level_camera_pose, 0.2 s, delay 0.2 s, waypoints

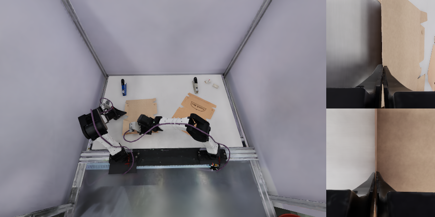R -139 920 309, -57 82 3, -7 -9 99, 2. L -314 925 476, 53 43 73, 57 -82 7, 2. Camera 951, 0 87 49, 100 0 0
R465730327443582503493491599002 L421731369553543573557418507002

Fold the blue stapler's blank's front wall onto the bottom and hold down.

R465726328444582490493508599021 L422732368554543573557418507000
